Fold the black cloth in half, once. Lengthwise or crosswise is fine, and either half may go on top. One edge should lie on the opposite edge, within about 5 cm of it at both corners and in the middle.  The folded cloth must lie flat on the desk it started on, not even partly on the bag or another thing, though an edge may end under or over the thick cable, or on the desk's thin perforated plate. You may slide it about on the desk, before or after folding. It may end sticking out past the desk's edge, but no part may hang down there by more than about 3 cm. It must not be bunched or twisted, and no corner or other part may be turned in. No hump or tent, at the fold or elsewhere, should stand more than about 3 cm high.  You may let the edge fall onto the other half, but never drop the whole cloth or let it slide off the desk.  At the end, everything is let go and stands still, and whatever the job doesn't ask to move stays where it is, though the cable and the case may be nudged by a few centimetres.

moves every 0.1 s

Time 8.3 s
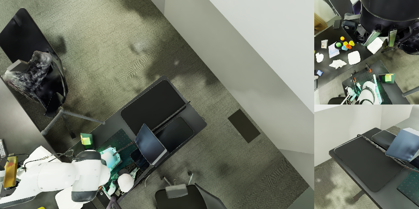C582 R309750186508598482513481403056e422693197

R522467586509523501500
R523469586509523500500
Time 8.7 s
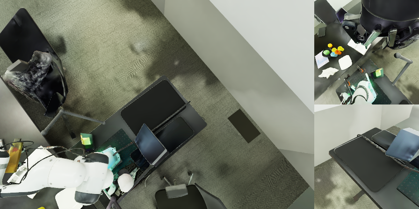C582 R314742211503599489491490401056e427695194

R533479585509525500500
R537482584509526500500
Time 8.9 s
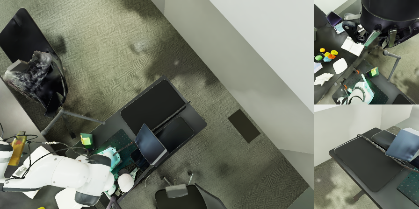C582 R319740224501600493479494403056e429695192

R543488582508526500500
R547493579506526500500
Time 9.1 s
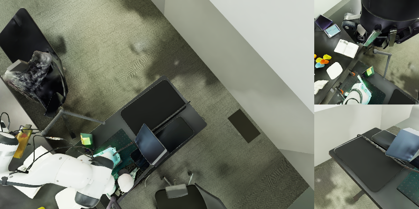C582 R324739237500600497466497406056e430696190

R552502575504525499500
R555508572502524499500
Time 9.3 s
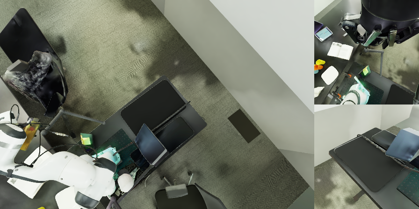C582 R332740248500600499455499411056e432696188

R558516567502524500500
R559521563502524500500
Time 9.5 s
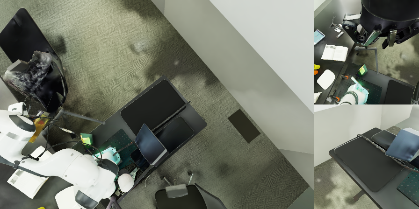C582 R342743258501600498445499417056e433697187

R561527557502523501500
R562532552502522501500
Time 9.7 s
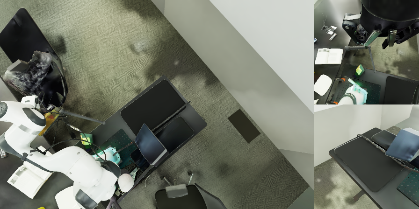C582 R349745265501600498438499422056e434698186

R563538546502521501500
R564543542502521501500
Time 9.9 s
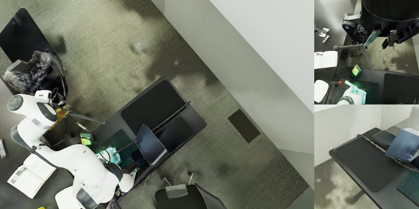C582 R361752275501600498428500431056e436699184

R564547537502520501500
R564549534502520501500
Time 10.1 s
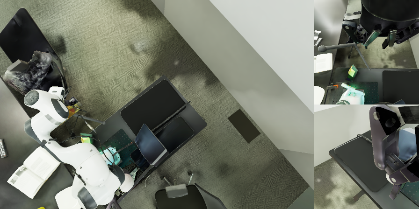C582 R372759280501600498421500439056e438700183

R564550531503519501500
R564551529503519501500
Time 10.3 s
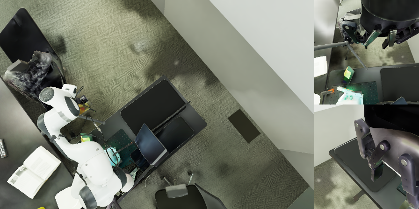C582 R382767285501600498416500446056e439701181

R564552527503518501500
R564553526502518501500
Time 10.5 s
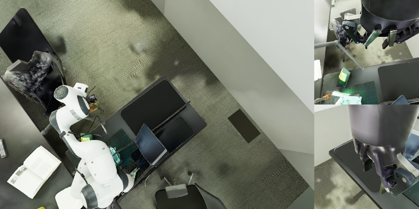C582 R392775289500600498411499454056e441702180

R564554525502518501500
R565554524502518500500
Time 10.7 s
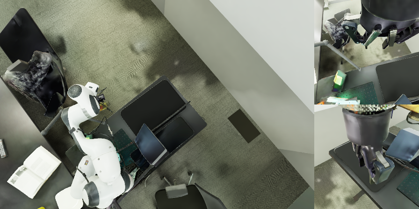C582 R402783292498600498407498462056e442703181

R566555524502518499500
R567555523502517498500
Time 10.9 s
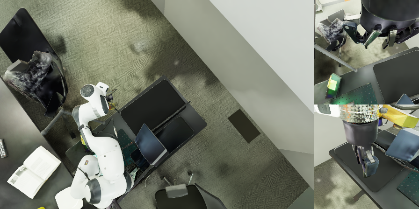C582 R412792295497600499404497471056e444704181

R567554524502517497500
R567553525501517497500
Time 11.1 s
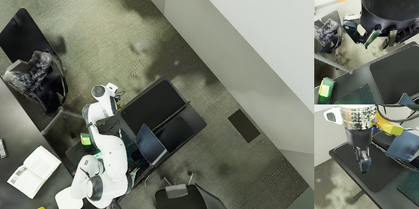C582 R422801297497600499402497479056e445706183

R568552527501517496500
R569551528501517496500
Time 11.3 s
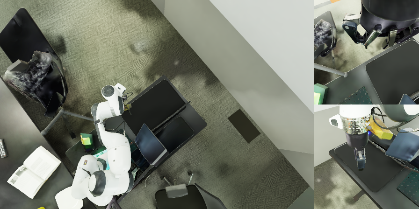C582 R432810299497600499401497487056e446708186

R566548527501516496500
R561544526501515497500
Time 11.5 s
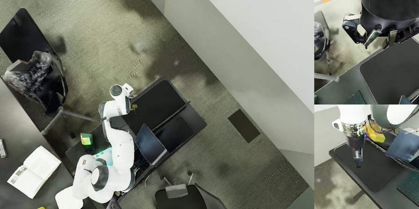C582 R442818301499600499400499495056e448710190

R547534524501512498500
R535526522502509499500
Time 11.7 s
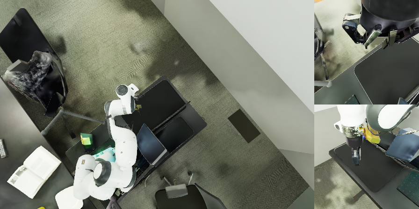C582 R449823303500600498400500500056e449712192

R520515519502506500500
R510508516502503500500
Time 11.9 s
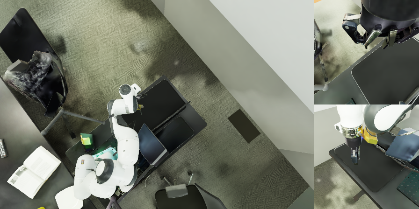C582 R452826304500600498400500503056e450714194

R505503513
R504501512
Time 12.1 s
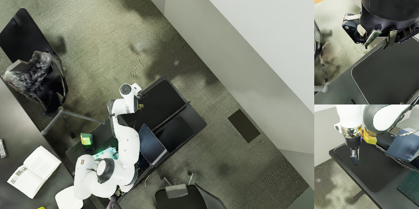C582 R452826305499600499400499503056e451715194

R504501510
R504501510
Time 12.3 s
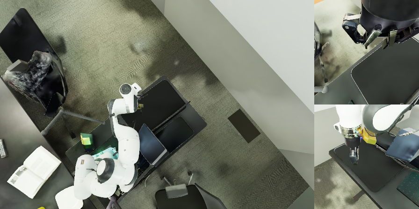C582 R452826305500600499400500503056e451715195

R504501508
R502502506
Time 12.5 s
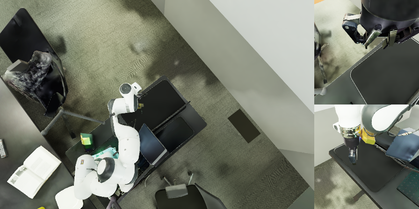C582 R453826307500600500400500504056e451716195

R501502503
hold
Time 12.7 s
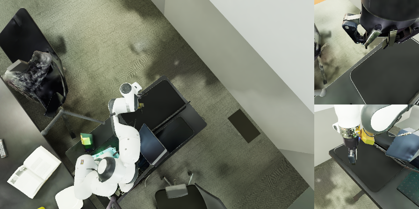C582 R453826307500600500400500504056e452716196

hold
hold
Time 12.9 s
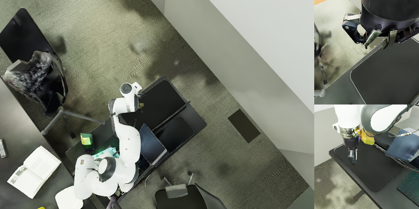C582 R453826307500600500400500504056e452717196

hold
R500498499
R500498499
R500498499
R500498499
R500498499
R500498499
R505504502500506500500
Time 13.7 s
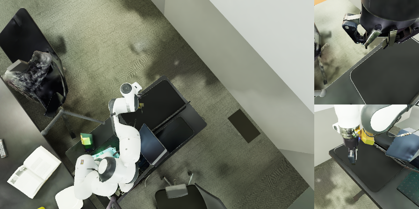C582 R453826307500600500400500504056e452717196

R509509506500512500500
R518521512500522500500
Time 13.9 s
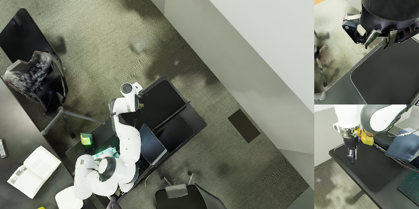C582 R455827308500600500401500511056e452717196

R523531519500530500500
R525539523500535500500
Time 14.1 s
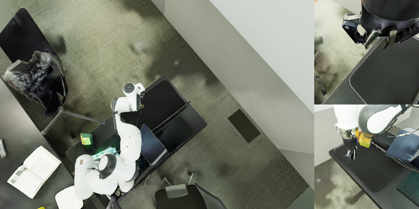C582 R457830309501600500402501522056e452718198

R524544525501537501500
R521548525501538502500
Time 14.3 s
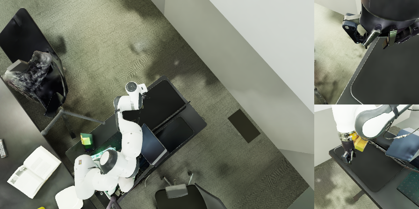C582 R462836312501600499410501544056e452722203

R521550523501539502500
R519550521501538501500
